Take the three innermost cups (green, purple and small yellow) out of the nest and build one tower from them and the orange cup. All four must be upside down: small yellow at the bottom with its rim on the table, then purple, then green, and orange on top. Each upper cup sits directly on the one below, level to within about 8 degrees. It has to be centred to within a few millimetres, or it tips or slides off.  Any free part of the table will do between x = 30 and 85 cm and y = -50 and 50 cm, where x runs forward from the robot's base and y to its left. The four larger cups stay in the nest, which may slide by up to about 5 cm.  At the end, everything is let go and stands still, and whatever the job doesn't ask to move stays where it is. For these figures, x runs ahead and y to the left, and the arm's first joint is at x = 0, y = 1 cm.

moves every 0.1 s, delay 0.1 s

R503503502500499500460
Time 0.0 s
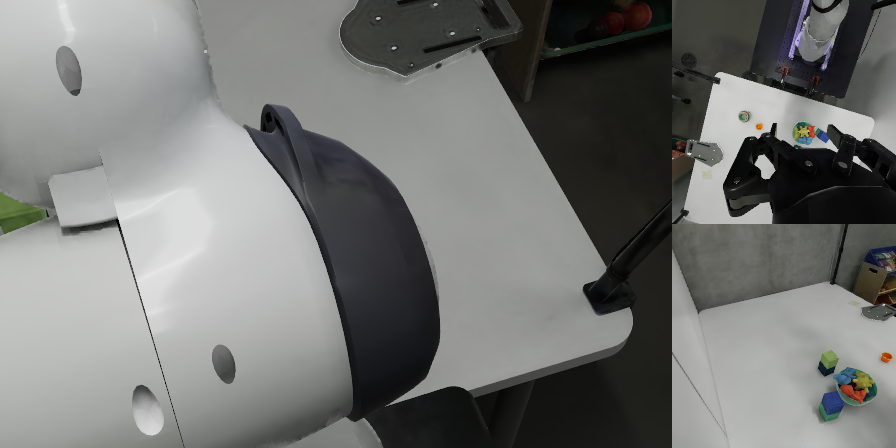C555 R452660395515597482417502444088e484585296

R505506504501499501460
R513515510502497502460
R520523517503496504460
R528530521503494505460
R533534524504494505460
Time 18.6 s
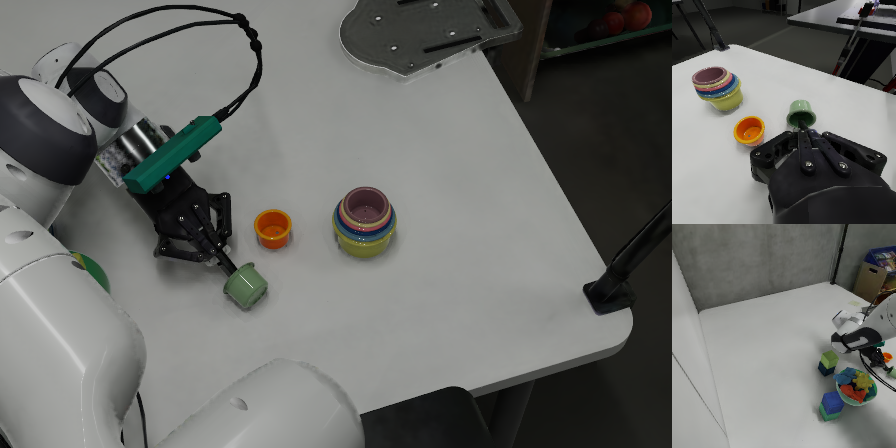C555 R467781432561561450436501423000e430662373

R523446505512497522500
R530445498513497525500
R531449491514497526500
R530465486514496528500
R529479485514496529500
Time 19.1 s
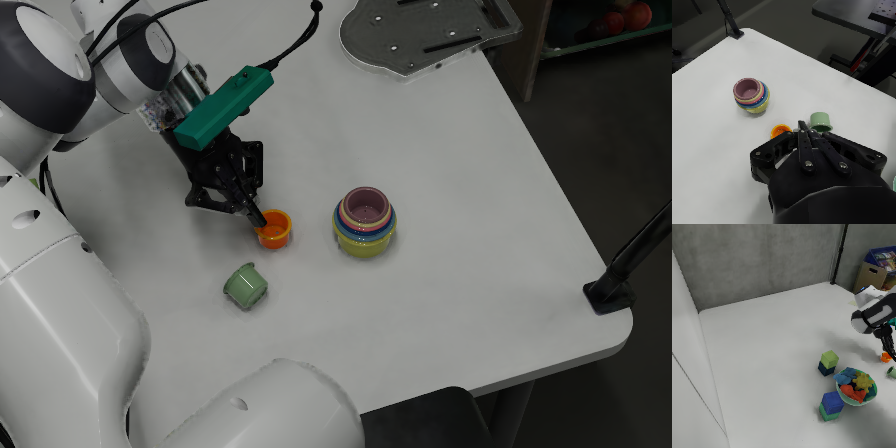C555 R479766441546581465440500420000e435640371

R529490486515496529500
R530494489515496528500
R528496492516496528500
R527494495516496528500
R526492497516496528500
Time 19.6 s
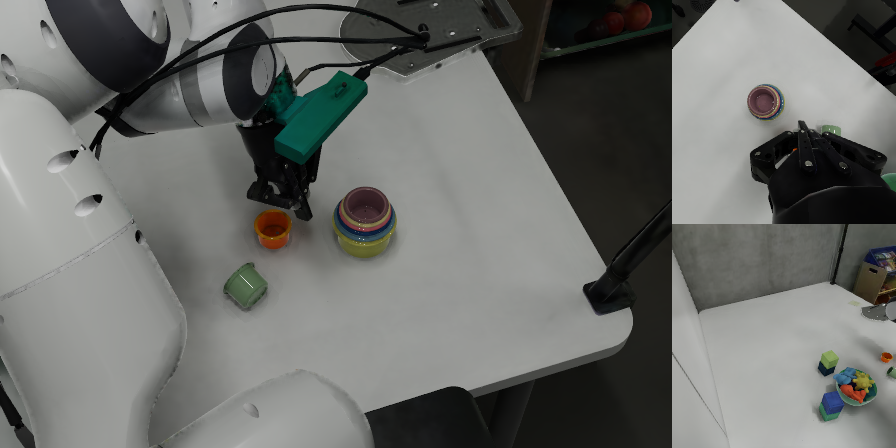C555 R492766441523595480445496417000e449624371

R527490499517496527500
R529489501518495526500
R530489501518495525500
R528490501517495523500
R525491500515496520500
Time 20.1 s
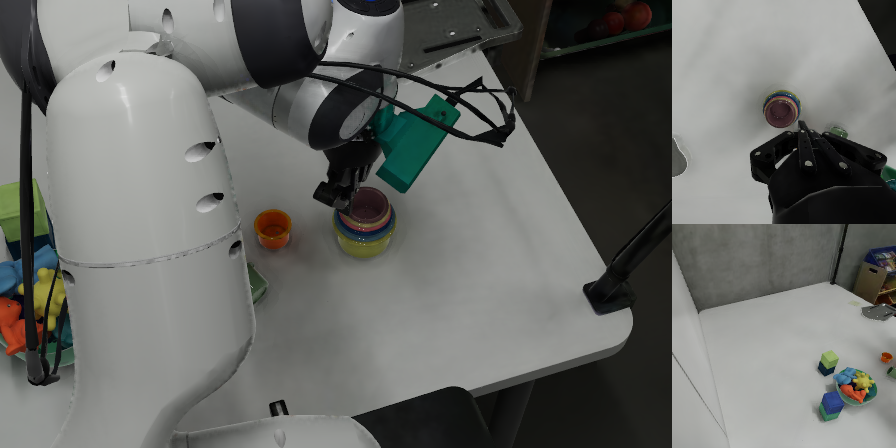C555 R505766445487599501451494413000e476616373

R519493500513496516500
R512495501512496515500
R506497501511496515500
R503499501510496514500
R502500500508497510500
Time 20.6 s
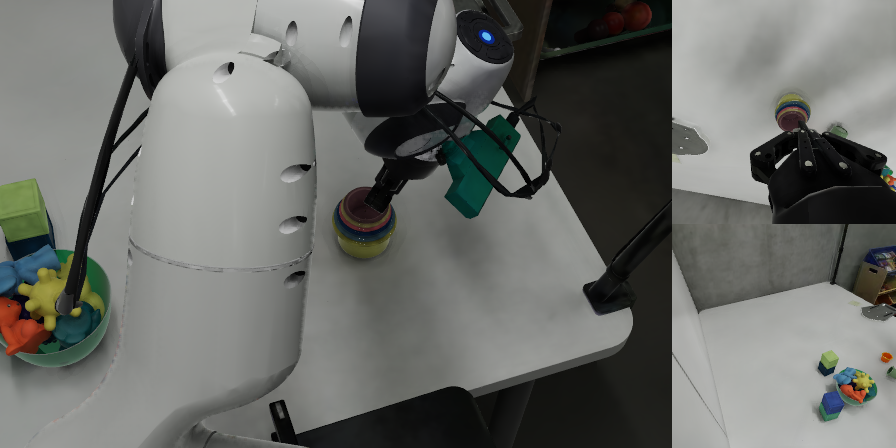C555 R513764446468594514455498411000e493615371

R500504500506498508500
R497508501505498507500
R495510501504498506500
R495512500503499504500
R495513499502499503500
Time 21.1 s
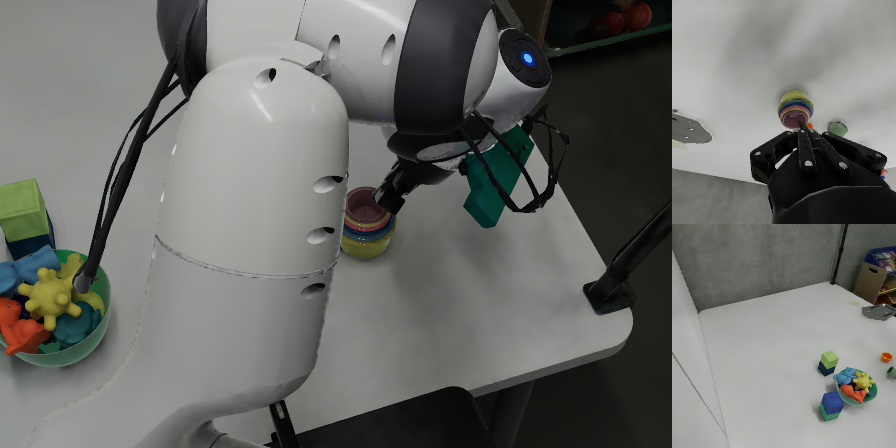C555 R514764447461590518456499410000e499616370

R496511498
R496508498
R497506497
R498505497
R498504496
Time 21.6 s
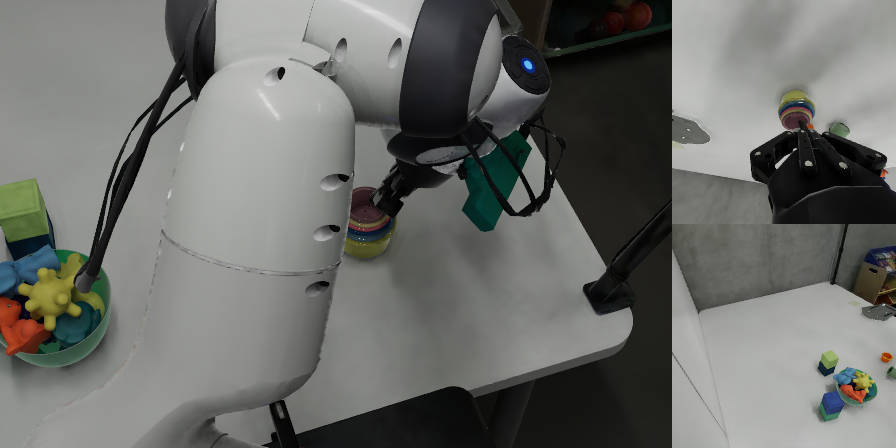C555 R513766448460590518457499410000e500618371

R498505496
R499504496
R500504496
R500502496
R501500497
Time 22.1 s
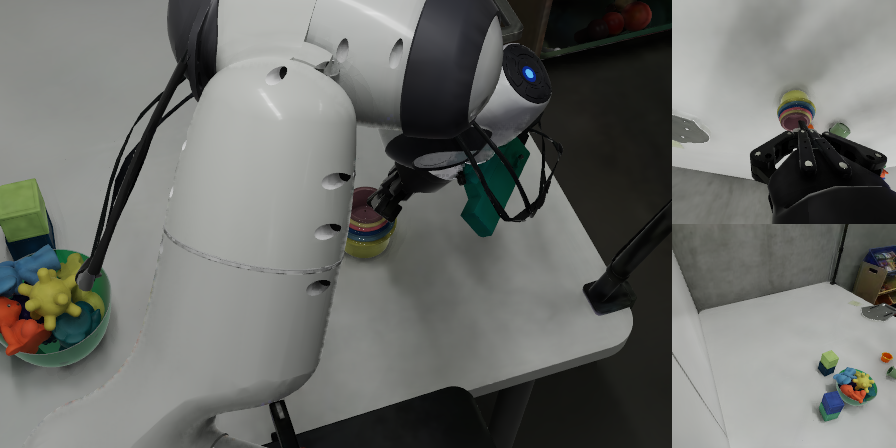C555 R512767447458589519457500410000e500619371

R501499498
R501498498
R500498499
R499498499
R499498499
R499498499
R499498499
R499498499
R499498499
R499498499
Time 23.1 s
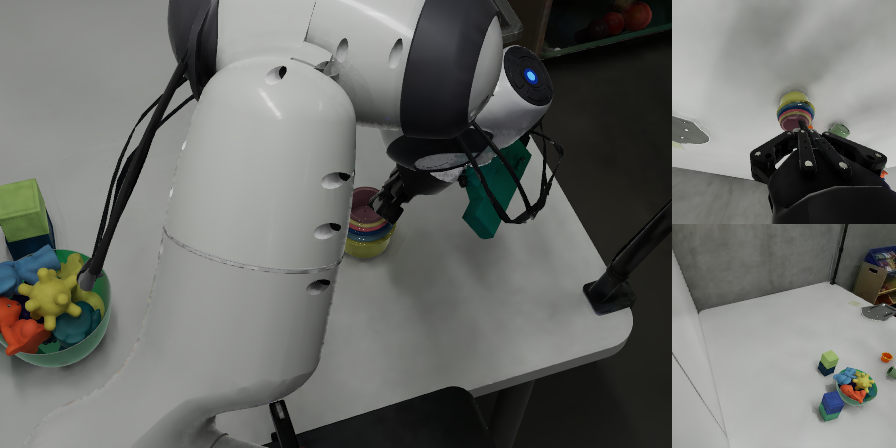C555 R513767447459589519457499410000e500619371

R499498499
hold
hold
hold
hold
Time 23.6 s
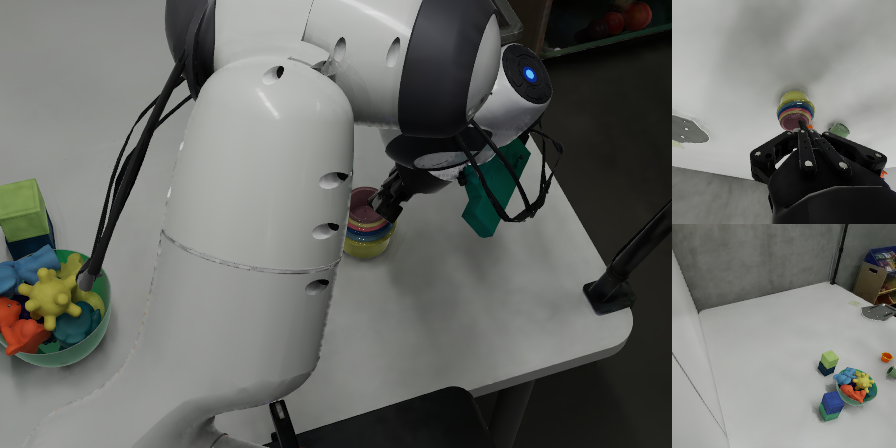C555 R513767447459589519457500410000e499618371

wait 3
R500501501
R500501502
R499502505
R498503507
R495509510
R494515512
R493521513
R493527514
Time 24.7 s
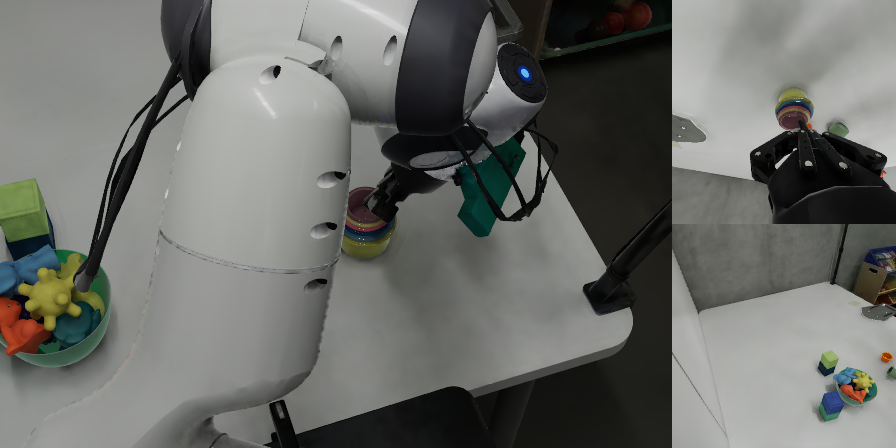C555 R511767447458589518458499409000e499619372

R495529515
R497530515
R500524515
R502519514
R503514513502501498500
